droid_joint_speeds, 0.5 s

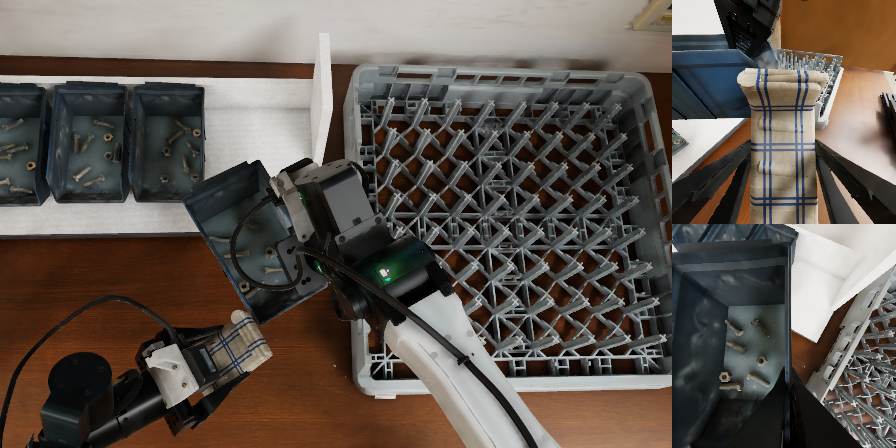R joints 28 100 89 -48 -3 0, 387 -33 210, 42 29 -86, 49 -87 -6, 3. L joints -16 62 19 16 40 19, 253 56 170, 46 -82 -34, -87 -49 0, 61. Camera 150 9 953, 32 -11 -94, -4 -99 10

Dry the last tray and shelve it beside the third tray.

[0.00, 0.01, 0.01, 0.00, 0.00, 0.00, 1.00, 0.35, 0.45, 0.35, -0.09, 0.30, 0.25, 0.50]
